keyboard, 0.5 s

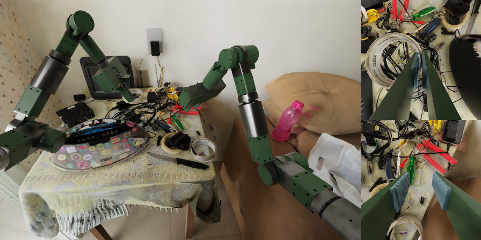R 42 403 567, -28 86 43, 83 -1 55, 38. L -204 374 593, 42 91 1, 2 1 -100, 6. Base. Head 0 40. Camera 509, 0 64 77, 100 0 0

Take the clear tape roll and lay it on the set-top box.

R> a46 f33 s4 k1 e1 l1 L> a112 f7 w5 q4 x6 B 0 0 0.1
